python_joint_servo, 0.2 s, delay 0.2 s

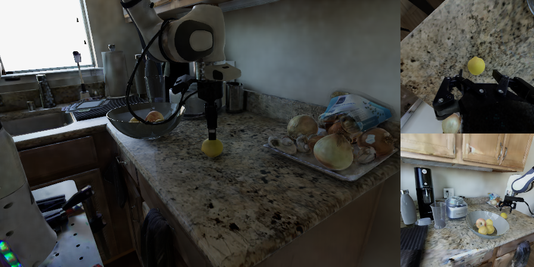R joints -9 10 15 -135 -3 147 44, 511 63 75, 1 1 -100, 58 82 2, 88. Camera 112 -483 345, 51 78 -37, 83 -56 -4
arm.servo_j([-0.150, 0.178, 0.267, -2.362, -0.057, 2.568, 0.770])
arm.gripper.move(0.088)

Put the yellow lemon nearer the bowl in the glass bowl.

arm.servo_j([-0.116, 0.329, 0.233, -2.338, -0.125, 2.691, 0.836])
arm.gripper.move(0.084)
